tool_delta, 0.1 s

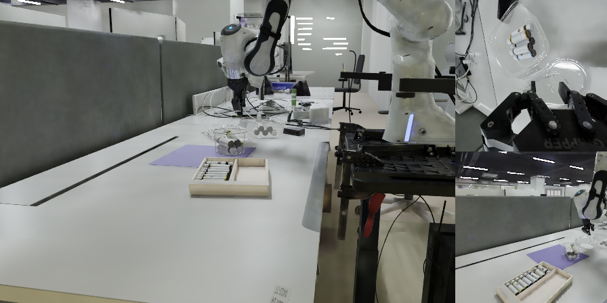R 52 183 1744, 13 82 56, -24 57 -79, 46. Camera 306, 0 20 98, 100 0 0

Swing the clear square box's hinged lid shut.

R495518503513491473501
